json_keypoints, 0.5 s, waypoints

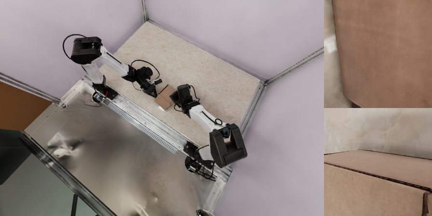R 223 -56 73, 30 58 -75, -8 -77 -63, 0. L 164 52 35, -6 -78 -62, -8 -62 78, 0. Camera -81 -171 819, 24 17 -96, 57 -82 0
{"right": {"points": [187.2, -125.6, 163.3, 224.1, -47.8, 79.1, 222.4, -63.2, 66.5]}, "left": {"points": [171.5, 145.6, 110.2, 163.7, 45.9, 43.1, 165.3, 58.3, 27.5]}}

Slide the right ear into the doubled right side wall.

{"right": {"points": [187.0, -126.5, 160.8, 222.9, -50.8, 74.3, 221.0, -66.5, 62.1]}, "left": {"points": [173.3, 141.5, 105.9, 167.4, 42.1, 38.2, 168.9, 54.6, 22.7]}}
